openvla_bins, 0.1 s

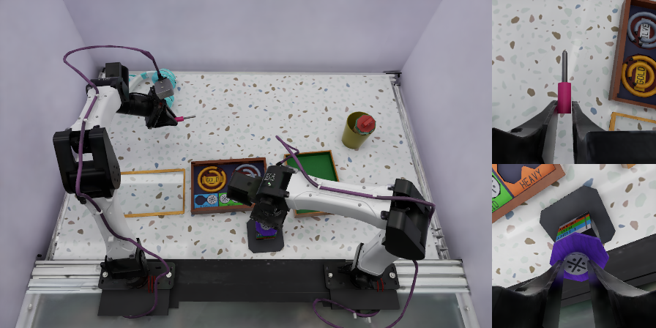R 57 151 889, 10 22 97, 91 38 -18, 29. L -215 -135 1004, 82 5 57, 28 84 -47, 14. Camera 964, 1 -48 -88

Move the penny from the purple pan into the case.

128 122 117 128 128 128 0 128 128 128 128 128 128 0
